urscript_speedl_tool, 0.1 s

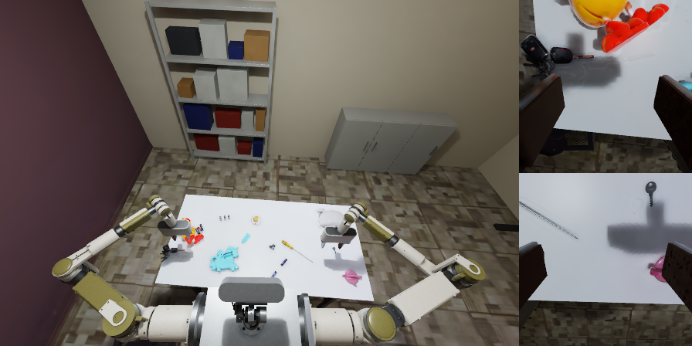R 413 1127 449, -1 100 -2, 100 1 -3, 84. L -395 1137 489, 0 100 3, 100 0 5, 66. Camera 1317, 2 76 65, 100 -2 0

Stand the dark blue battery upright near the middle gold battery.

speedl(in_tool([0.000, 0.000, 0.000, 0.00, 0.00, 0.00]), a=5) # right
rq_move(0) # right
speedl(in_tool([0.230, 0.101, 0.076, -0.03, -0.08, -0.46]), a=5) # left
rq_move(122) # left
